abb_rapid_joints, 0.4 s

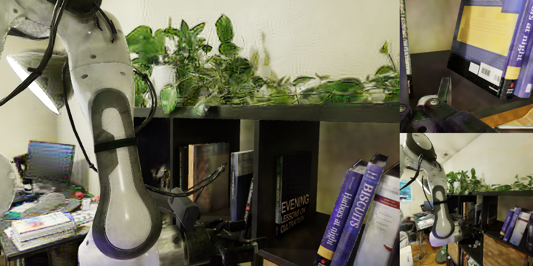R joints 34 18 -35 -160 -153 96 6, 512 -145 93, 89 -45 4, -45 -89 1, 88. Camera 23 -448 346, 72 69 -7, 70 -72 1
MoveAbsJ [33.8,18.3,-34.9,-160.2,-152.7,96.0,6.3], vmax, fine, tool0;
g_MoveTo 87.8;

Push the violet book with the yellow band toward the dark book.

MoveAbsJ [33.9,18.9,-35.4,-160.9,-154.4,94.2,8.1], vmax, fine, tool0;
